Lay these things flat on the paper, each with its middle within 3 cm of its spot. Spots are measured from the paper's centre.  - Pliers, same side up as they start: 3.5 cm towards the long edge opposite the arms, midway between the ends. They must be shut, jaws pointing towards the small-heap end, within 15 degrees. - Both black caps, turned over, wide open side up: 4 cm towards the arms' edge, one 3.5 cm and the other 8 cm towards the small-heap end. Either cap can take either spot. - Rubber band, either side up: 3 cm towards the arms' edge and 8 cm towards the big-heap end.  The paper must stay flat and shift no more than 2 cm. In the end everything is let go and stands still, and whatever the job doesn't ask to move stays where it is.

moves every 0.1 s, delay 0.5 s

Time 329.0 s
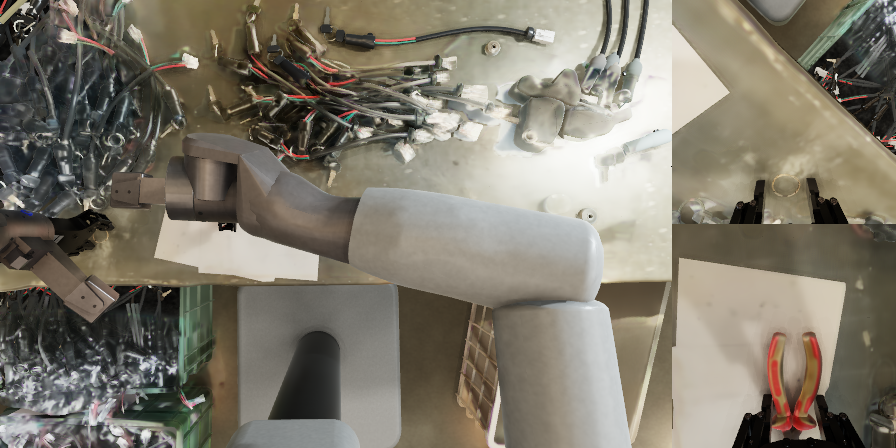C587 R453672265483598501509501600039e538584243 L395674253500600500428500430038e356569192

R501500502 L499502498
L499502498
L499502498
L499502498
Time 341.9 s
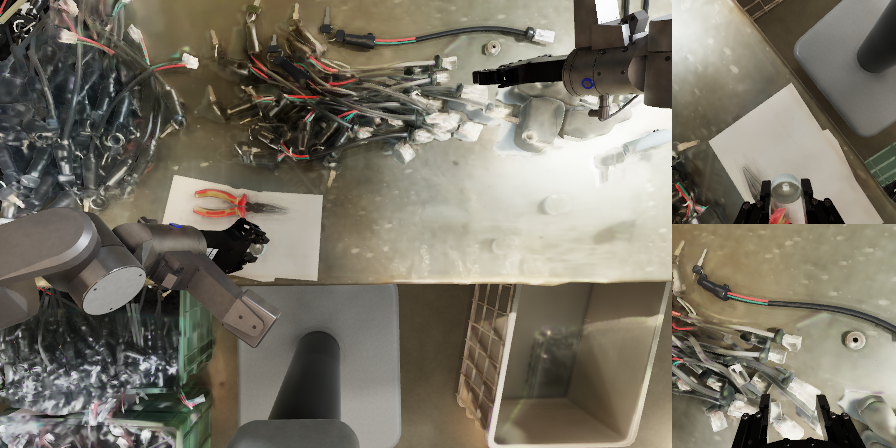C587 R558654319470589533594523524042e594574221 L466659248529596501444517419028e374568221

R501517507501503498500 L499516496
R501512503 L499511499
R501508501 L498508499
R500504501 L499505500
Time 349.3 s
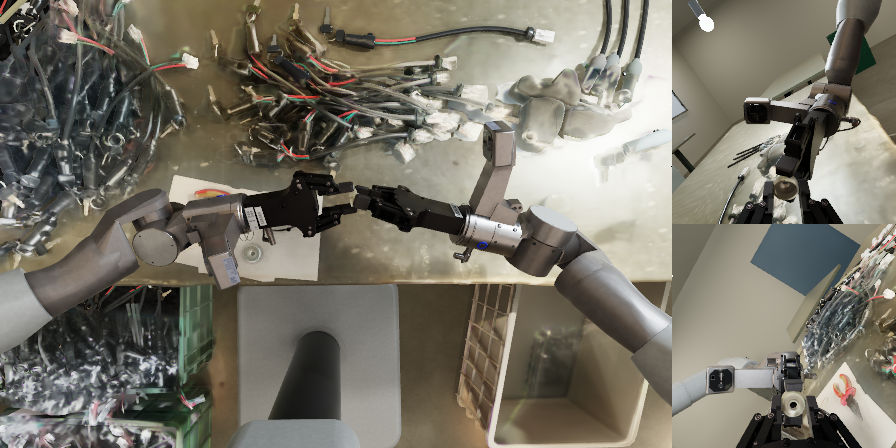C587 R503635266403488522501586550022e604594198 L504635266599491514517549415023e380605216

L501498499
R499499499499500500515 L501498499
R500499499499500500515 L501498499
R509500498500500500511 L491500498
R519502498 L481502497
R531501502 L470507494498500510490
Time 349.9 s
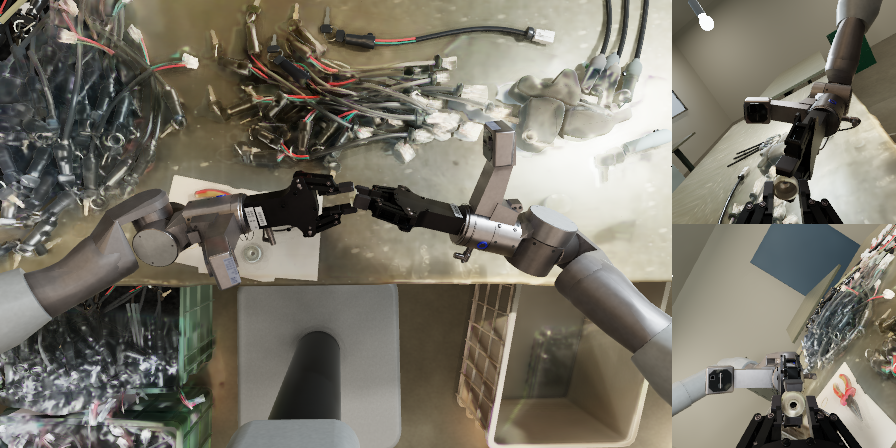C587 R503635266403488522501587550024e604594198 L504635265599492514517549415023e379605216

R540497507 L464509489496500520490
R541491515 L466506488496500526504
R537486521 L471505486496501529500
R527487517 L476505483496501530490
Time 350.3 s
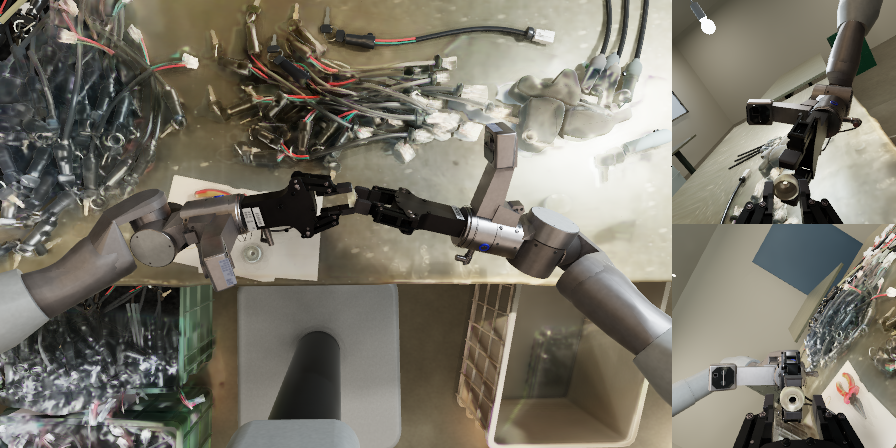C587 R507635264403487521499587550036e606593196 L499635265599493514516549414023e375600213

R519492511 L477507482496500529490
R510496505 L482510479495501529504e493484493
R505498503 L484513479495501530500e500489504
R502498502e500504496 L490514481496501529490
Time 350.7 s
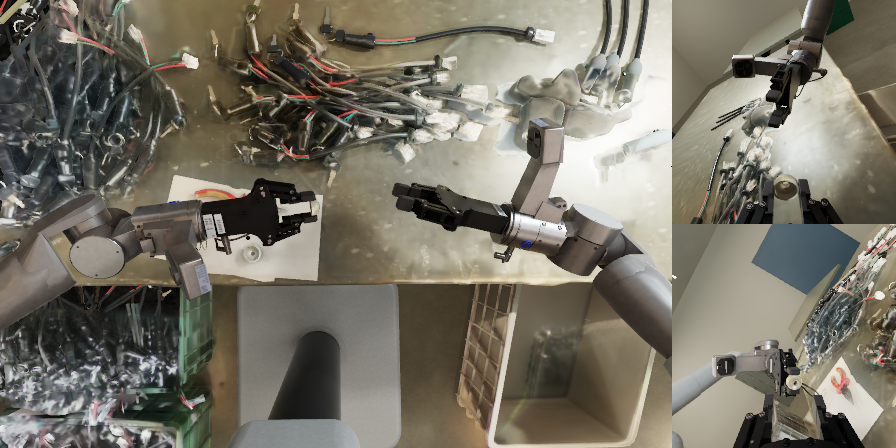C587 R520632267403487521499587549036e607590194 L488639261595527513499547412023e366590207

R502498502e500504496 L493517481496501529490
R502500502 L496521482496501529504
L497524484496502529500
L499526487495502530490
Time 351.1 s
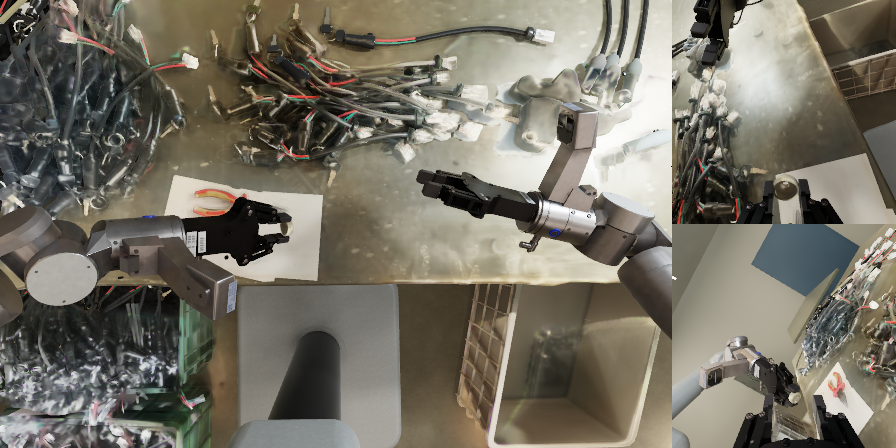C587 R525630269403488522500587550036e608589194 L478645254573567510480535409023e363581207

L498528492495501531490
L499529495496501524504
L499530497497501518500
L498526498498500510490
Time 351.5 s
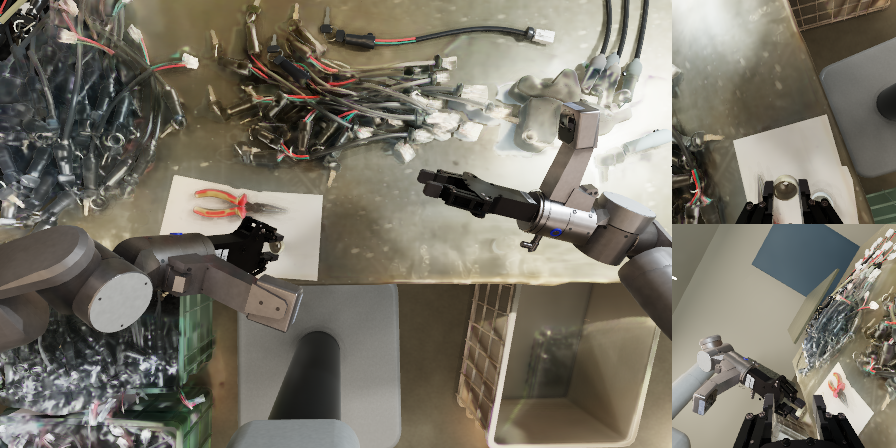C587 R525630270403488522500587550036e608590193 L475654247538592506468519407023e374577220

L499520499500500504490
L497515499500499501504
L498511498
L498507499499500501490
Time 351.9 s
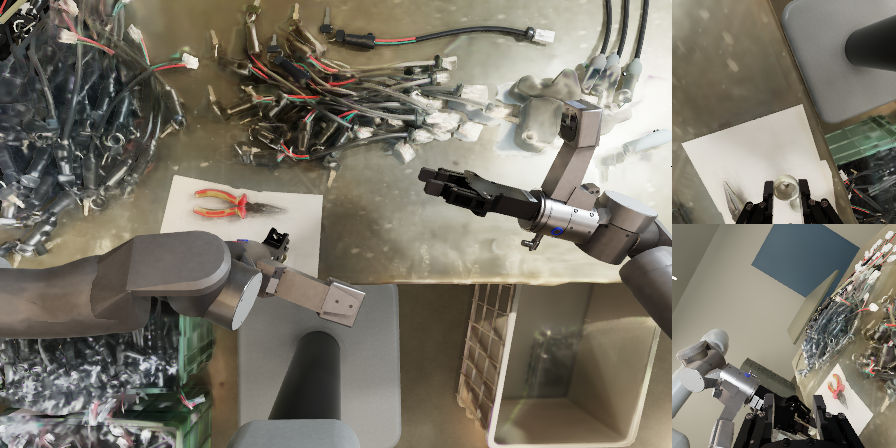C587 R525630270403488522500587550036e608590193 L475665244504600501464502407023e393575235

L498504499e502497501
L498503500500500500504
L498501502
L498501500500500501490
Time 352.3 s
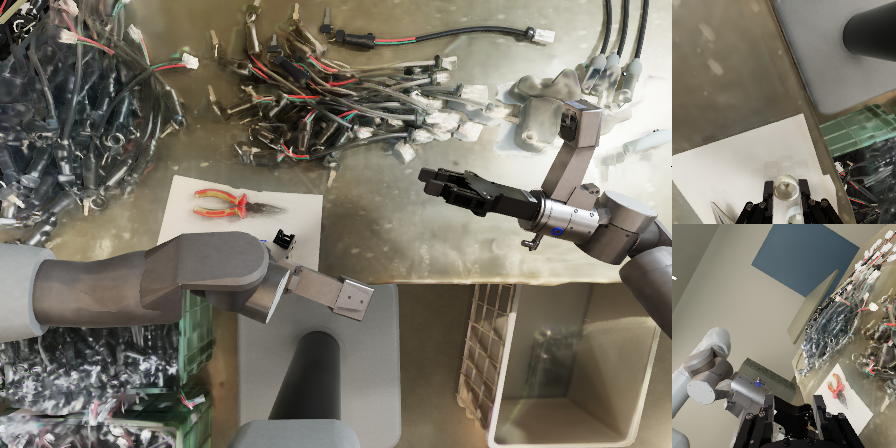C587 R525630270403488522500587550036e608590193 L475671244501600501464501407023e399577238

L498502499
L498501500500500500504
hold
L500500500500500500490
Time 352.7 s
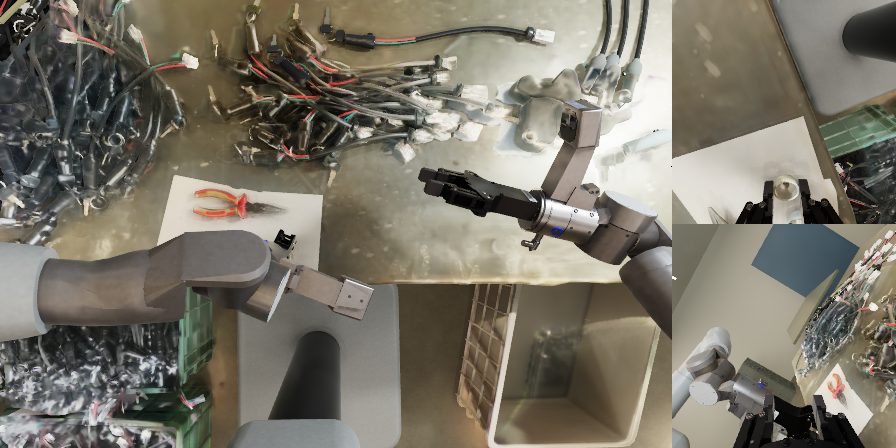C587 R525630270403488522500587550036e608590193 L475671244501600501463501407023e399577238

hold
L500500500500500500504
hold
L500500500500500500490
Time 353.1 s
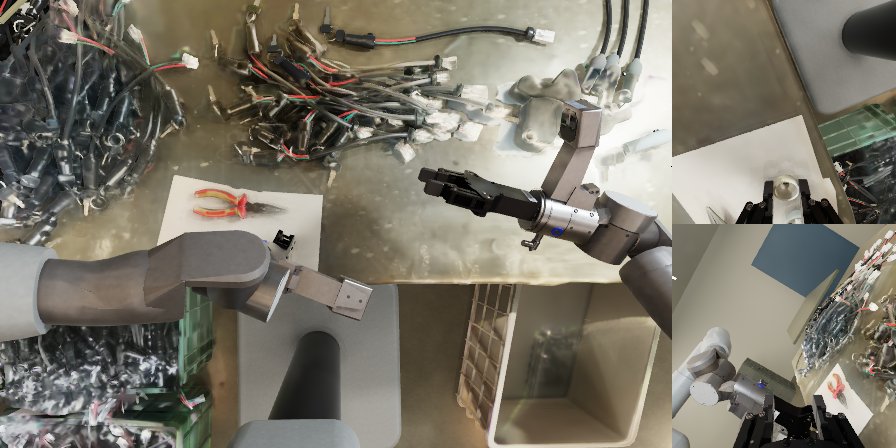C587 R525630270403488522500587550036e608590193 L474672244500600501464501407023e399577238

L500500500500500500515
L500500500500500500515
L500491500500500500511
L500483500
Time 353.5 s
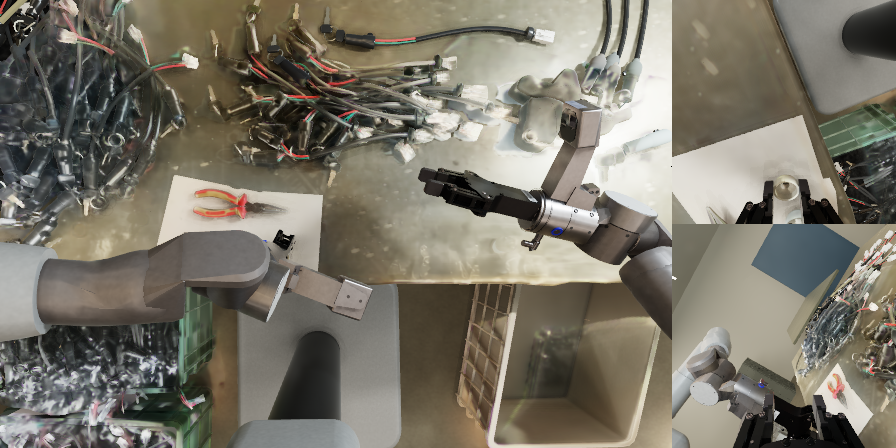C587 R525630270403488522500587550036e608590193 L474672244500600501463501407023e399577238

L491471503
L482464506e483463491
L467460513e471455482
L453460517
